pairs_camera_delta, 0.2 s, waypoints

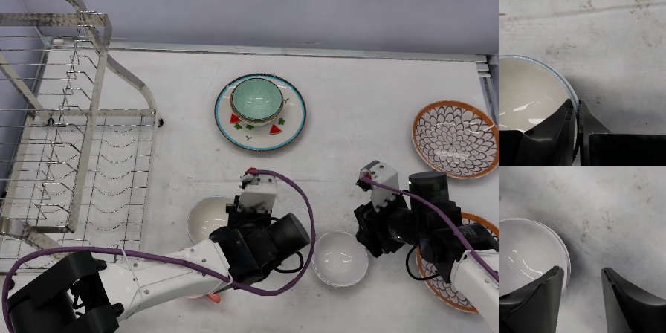R 230 123 858, -43 -7 90, 79 -50 34, 39. L -14 106 871, -8 -44 90, 99 8 12, 6. Camera 908, 1 -43 -90

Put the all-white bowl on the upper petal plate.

R: position x=-13 y=+2 z=-6 rotation rx=-1.6 ry=-4.8 rz=+0.2 grip=+1 | L: position x=+0 y=+0 z=+0 rotation rx=+0.0 ry=+0.1 rz=-0.1 grip=-6
